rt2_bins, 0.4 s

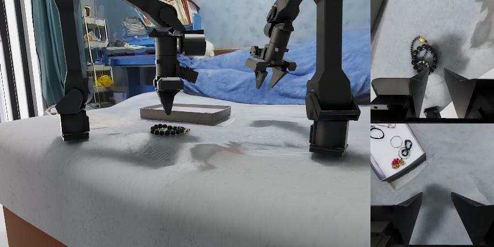R 362 -199 127, 25 23 -94, 67 -74 0, 59. L 91 79 73, 0 0 -100, -92 -39 0, 31. Camera -605 -127 172, 96 21 -19, 22 -98 -1

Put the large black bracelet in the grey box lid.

0 128 128 128 128 128 128 79 129 125 95 128 128 133 161
